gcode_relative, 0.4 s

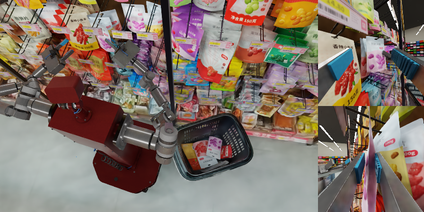R 447 118 1093, 28 85 44, 96 -27 -7, 18. L 344 315 1100, 66 -66 37, -69 -72 -6, 74. Base. Head 19 26. Camera -217 -476 2044, 35 20 -92, 31 -95 -9

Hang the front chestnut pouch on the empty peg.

T1 G91 G1 X-4.3 Y-7.6 Z4.9 A0.1 B-0.4 C-1.0 S47.2
T2 G91 G1 X0.0 Y0.0 Z0.0 A0.0 B0.0 C0.0 S73.9
